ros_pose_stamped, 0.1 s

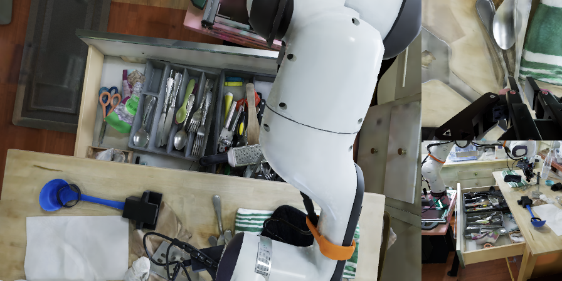R 765 51 63, 15 8 -99, -46 89 1, 17. Camera 477 -90 751, -3 -1 -100, -28 96 -1
pose: {position: {x: 0.7649, y: 0.0513, z: 0.0627}, orientation: {x: -0.235, y: 0.968, z: 0.023, w: 0.082}}
gripper: {position: 0.0167}

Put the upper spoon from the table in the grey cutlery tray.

pose: {position: {x: 0.7675, y: 0.0534, z: 0.0514}, orientation: {x: -0.235, y: 0.968, z: 0.023, w: 0.084}}
